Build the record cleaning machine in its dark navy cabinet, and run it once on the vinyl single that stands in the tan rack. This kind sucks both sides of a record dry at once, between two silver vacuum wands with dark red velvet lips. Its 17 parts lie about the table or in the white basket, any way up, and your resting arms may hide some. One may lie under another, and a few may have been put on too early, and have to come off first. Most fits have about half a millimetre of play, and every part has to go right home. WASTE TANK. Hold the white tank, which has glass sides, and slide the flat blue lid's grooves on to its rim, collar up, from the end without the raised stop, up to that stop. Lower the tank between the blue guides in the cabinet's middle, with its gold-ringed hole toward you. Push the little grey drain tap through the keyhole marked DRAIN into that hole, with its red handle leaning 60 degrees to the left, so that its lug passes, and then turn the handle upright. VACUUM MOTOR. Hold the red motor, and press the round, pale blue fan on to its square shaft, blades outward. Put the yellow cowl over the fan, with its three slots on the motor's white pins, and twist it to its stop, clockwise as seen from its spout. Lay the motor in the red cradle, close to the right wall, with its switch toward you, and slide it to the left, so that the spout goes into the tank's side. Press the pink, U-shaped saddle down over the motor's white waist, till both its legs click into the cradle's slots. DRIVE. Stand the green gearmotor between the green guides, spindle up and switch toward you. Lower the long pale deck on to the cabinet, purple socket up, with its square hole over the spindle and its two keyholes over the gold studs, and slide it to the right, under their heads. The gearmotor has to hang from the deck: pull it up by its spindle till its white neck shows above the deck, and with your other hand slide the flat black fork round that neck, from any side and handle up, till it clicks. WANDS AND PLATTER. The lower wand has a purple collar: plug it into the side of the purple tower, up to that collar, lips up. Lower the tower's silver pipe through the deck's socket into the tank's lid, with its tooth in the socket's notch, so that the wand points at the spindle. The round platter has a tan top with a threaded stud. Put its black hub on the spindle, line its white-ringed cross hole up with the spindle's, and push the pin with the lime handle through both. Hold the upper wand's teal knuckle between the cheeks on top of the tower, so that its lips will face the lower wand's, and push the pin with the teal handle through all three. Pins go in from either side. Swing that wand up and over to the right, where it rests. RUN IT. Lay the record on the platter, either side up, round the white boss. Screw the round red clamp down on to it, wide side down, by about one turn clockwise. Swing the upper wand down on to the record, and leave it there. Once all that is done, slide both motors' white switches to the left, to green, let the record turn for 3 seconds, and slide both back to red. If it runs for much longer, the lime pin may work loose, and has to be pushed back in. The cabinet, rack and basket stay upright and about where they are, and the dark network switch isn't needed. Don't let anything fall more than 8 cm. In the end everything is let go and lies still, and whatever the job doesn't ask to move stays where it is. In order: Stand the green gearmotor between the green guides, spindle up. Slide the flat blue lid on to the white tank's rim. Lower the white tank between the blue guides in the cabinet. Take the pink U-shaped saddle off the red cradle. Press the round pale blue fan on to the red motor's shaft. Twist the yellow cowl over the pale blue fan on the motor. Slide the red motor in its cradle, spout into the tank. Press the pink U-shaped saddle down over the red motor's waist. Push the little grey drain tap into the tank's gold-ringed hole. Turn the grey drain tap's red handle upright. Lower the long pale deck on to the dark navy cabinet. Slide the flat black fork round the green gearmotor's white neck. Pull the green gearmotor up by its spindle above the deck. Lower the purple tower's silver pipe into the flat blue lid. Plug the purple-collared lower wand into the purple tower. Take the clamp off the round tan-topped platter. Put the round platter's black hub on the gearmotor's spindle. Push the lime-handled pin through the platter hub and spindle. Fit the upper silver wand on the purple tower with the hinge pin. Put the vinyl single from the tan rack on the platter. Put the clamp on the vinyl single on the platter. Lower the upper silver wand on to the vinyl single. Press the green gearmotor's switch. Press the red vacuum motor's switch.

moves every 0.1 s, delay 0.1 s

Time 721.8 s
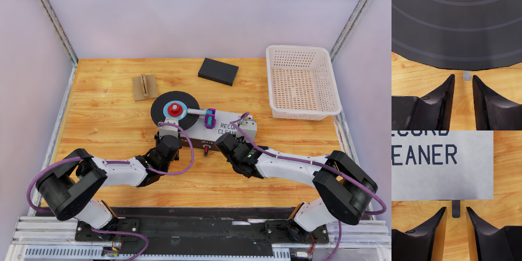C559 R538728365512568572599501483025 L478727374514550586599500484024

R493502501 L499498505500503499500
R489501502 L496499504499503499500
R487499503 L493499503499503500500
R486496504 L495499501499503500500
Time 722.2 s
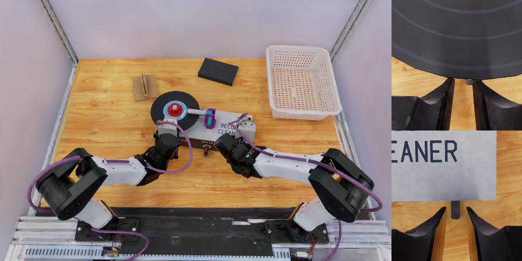C559 R538730365513569571599498483025 L477727375515550586599500483024

R485493505501500503495 L492499501
R486492505501500503495 L489499502
R485493505 L487499502500499501500
R482493505501500504500 L485499502
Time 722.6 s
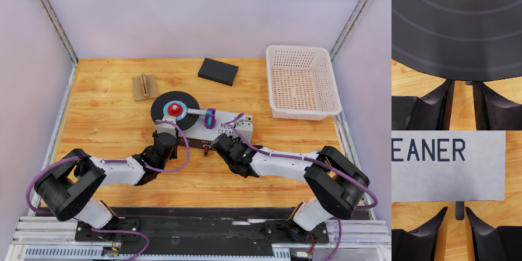C559 R536731365514569571599496484021 L477727375518550585598497480024

R482492505501499505500 L486499502501498503500
R484492505501499505500 L488499502501498503500
R485492504501499506500 L490499501501499503500
R485492504501499506500 L492499501
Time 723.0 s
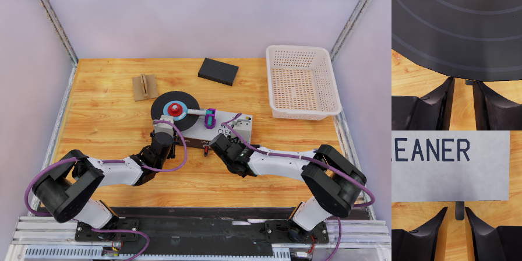C559 R536731365515569571599495484021 L475727375518550585598497481024

R485492504501499506500 L492499501
R486493504501499505500 L493499501
R489495503500499504500 L494499501
R493498502500500503500 L495500501
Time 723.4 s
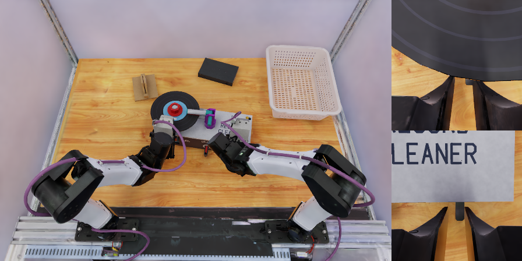C559 R534730366514569571599497484021 L474727375518550585598498481024

R493498502500500503500 L495500501
R493498502500499504500 L496500501
R493498502501499503500 L496500501
R493498502501499503500 L496500501
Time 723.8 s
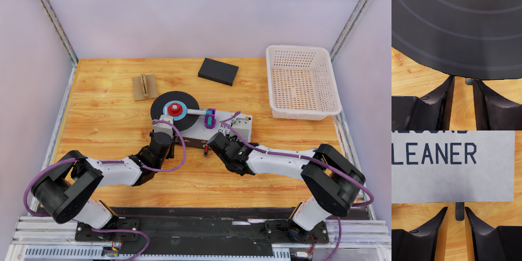C559 R534730366514569571599497483021 L474727375518549585598498480024

R494497502501499503500 L496500501
R494497502501499503500 L496500501
R494497502501499503500 L496500500500498501495
R495497502501499503500 L496501500500498501495
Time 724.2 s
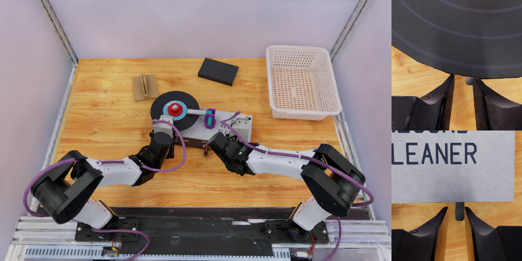C559 R534730366514569571599497483021 L474727375518549585598498480024

R495497502501499503500 L496501501
R496497502 L496501501
R496497503 L496501501
R496497502 L496501501
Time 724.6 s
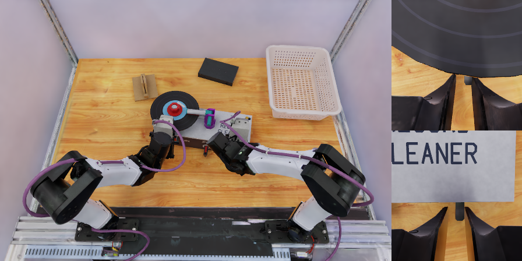C559 R533730365514570570599497484021 L474726375518549585598498480021

R496497503 L496501501
R496497502 L496501501
R496497502 L496501501
R496497503 L496501501
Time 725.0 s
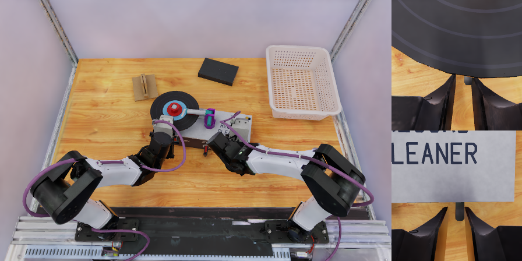C559 R533730365514570570599497484021 L474726375518549585598498480021

R497497502 L496501501
R496497502 L496501501
R496497503 L496501501
R496497503 L496501501
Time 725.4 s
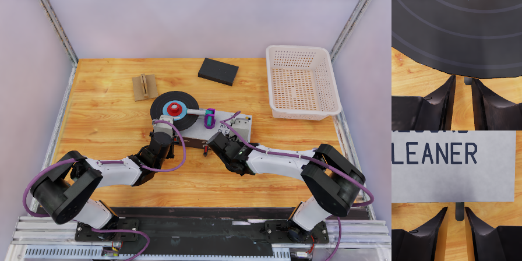C559 R533730365514570570599497484021 L474726375518549585598498480021

R496497502 L496501501
R496497502 L496501501
R496497503 L496501501
R496497503 L496501501
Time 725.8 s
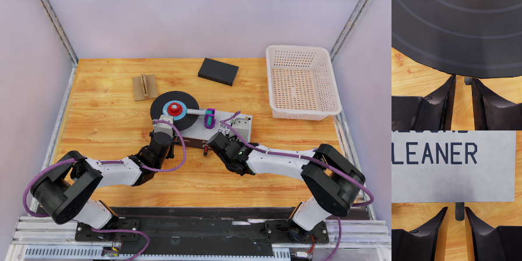C559 R533730365514570570599497484021 L474726375518549585598498480021

R496497502 L496501501
R496497503 L497501500
R496497503 L496501500
R496497502 L496501501
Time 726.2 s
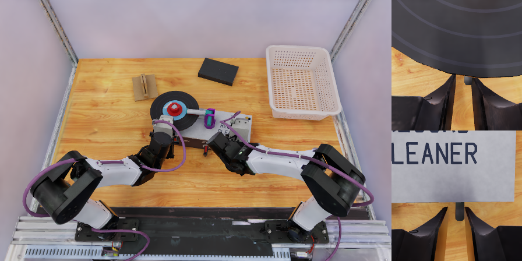C559 R533730365514570570599497484021 L474726375518549585598498480021

R496497502 L496501501
R496497503 L496501501
R496497503 L496501500
R497497503 L497501500
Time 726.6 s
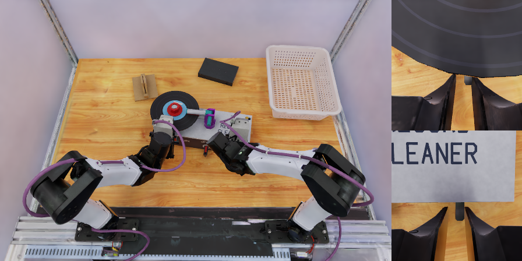C559 R533730365514570570599497484021 L474726375518549585598498480021

R496497502 L496501501
R500497502 L499501500
R504497502 L503501499499497501500
R509497501 L508501498499497501500
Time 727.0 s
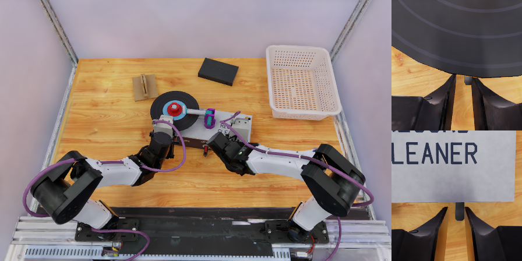C559 R533730365514570570599497484021 L474726375518549585598498480021

R514498500 L512501498499497501500
R515498500 L513502498
R518499499 L517502498
R521500499 L520502497
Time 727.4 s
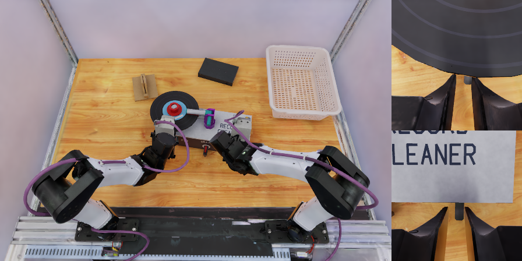C559 R533729365509571570599502485021 L474726375513549586599502484020

R524500498501501497500 L523502497
R525501498501501496500 L523502497499503497500
R525502497501502494500 L526501496498504496500
R526504496501502493500 L528501496498506495500
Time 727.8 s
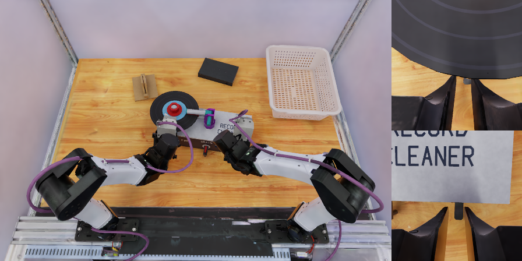C559 R533728366505570571599507486021 L474726375508549587599505488020

R528506496500503492500 L531501495498507494500
R528506495500503492500 L530500496498507494500
R528506495500503492500 L530500496498507493500
R528507495499503491500 L530499496498508493500
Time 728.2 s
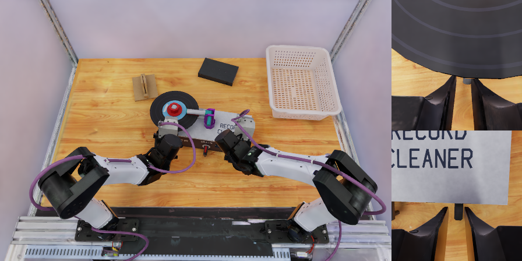C559 R533727366504570571599508486021 L474727375506549587599507489020

R528508494499503491500 L530499496498508492500
R527509494499503491500 L530499496498508492500
R527509494499502491500 L530499497498508492500
R526509494498502490500 L528499497498508492500
